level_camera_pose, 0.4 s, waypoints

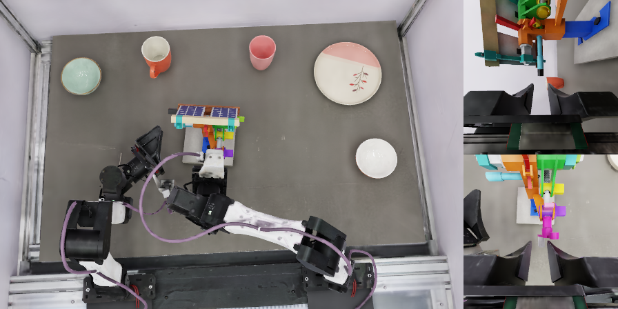R -60 1306 285, 4 61 79, 100 2 -6, 33. L -203 1299 407, 74 2 68, -1 100 -1, 32. Camera 1441, 0 97 26, 100 0 0
R485827321504561579600502494033 L449825352574502568499600499032

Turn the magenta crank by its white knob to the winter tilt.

R486832321505564577600499495034 L449825352574502568499600498032
